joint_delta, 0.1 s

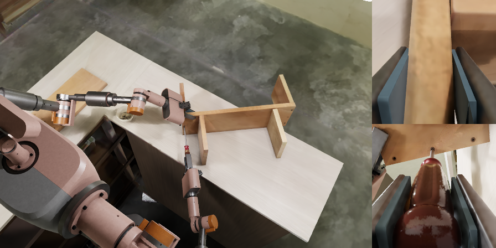R joints 98 -54 -129 -85 2 -22 134, 428 -216 92, 76 65 0, -14 17 -97, 22. L joints -126 -107 152 -70 -11 58 -19, 585 -133 169, 46 -54 -71, -76 -65 0, 21. Camera -19 -521 1362, 40 28 -87, 57 -82 0

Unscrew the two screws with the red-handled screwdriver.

R500501502500499503499478 L500500500500500500499479
